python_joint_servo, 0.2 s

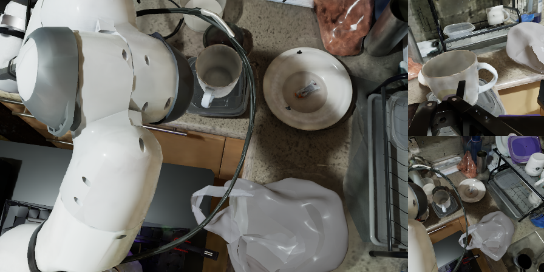R joints 64 47 55 -120 -74 58 -3, 430 -55 181, -17 -97 -20, -97 20 -17, 88. Camera 66 -196 1036, 28 3 -96, 12 -99 0
arm.servo_j([1.109, 0.817, 0.955, -2.098, -1.296, 1.009, -0.052])
arm.gripper.move(0.088)

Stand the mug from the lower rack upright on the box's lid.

finish()
